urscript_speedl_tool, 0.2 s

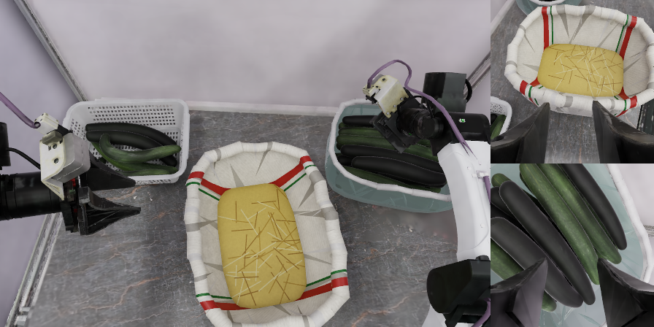R 361 655 461, -10 75 65, 67 -43 60, 51. L -171 474 210, 90 32 30, 32 -2 -95, 43. Camera 888, 1 87 49, 100 -1 0

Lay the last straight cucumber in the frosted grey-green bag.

speedl(in_tool([0.010, -0.001, 0.003, -0.04, 0.02, 0.04]), a=5) # right
rq_move(103) # right
speedl(in_tool([0.000, 0.000, 0.000, 0.00, 0.00, 0.00]), a=5) # left
rq_move(128) # left
